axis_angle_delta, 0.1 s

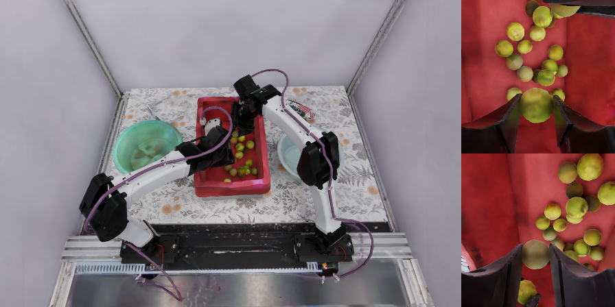R 388 2 169, 27 36 -89, 0 -93 -38, 32. L 279 31 160, 61 -29 -74, 0 -93 36, 36. Camera -167 17 956, 50 0 -86, -1 -100 -1

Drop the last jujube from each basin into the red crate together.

right position: -0.1 0.3 -0.4; rotation: 0.09 0.93 0.37 0.7; gripper: 1.9
left position: 0.2 -0.3 0.5; rotation: -0.52 -0.54 0.66 1.8; gripper: 2.4
